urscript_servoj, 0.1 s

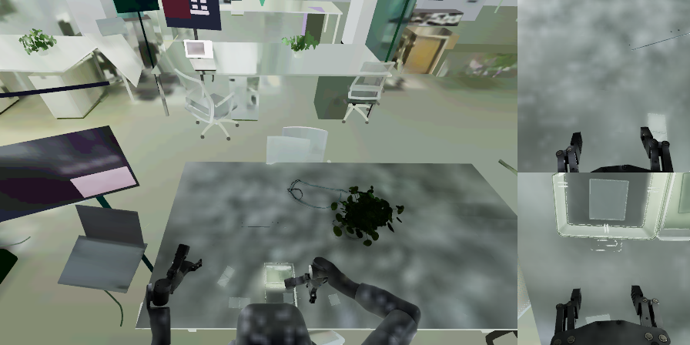R joints 59 50 -89 -95 -4 41 62, 365 -234 77, 0 0 -100, 100 6 0, 62. L joints 8 26 -20 -116 -9 56 -34, 470 331 240, 78 -22 -58, -27 -96 -1, 72. Camera -62 54 1358, 70 -3 -71, -2 -100 2
servoj([1.0304, 0.8783, -1.5582, -1.6660, -0.0749, 0.7211, 1.0842]) # right
rq_move(35) # right
servoj([0.1431, 0.4540, -0.3431, -2.0183, -0.1584, 0.9774, -0.5909]) # left
rq_move(0) # left

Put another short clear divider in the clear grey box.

servoj([1.0301, 0.9530, -1.5656, -1.6458, -0.0828, 0.5965, 1.0767]) # right
rq_move(34) # right
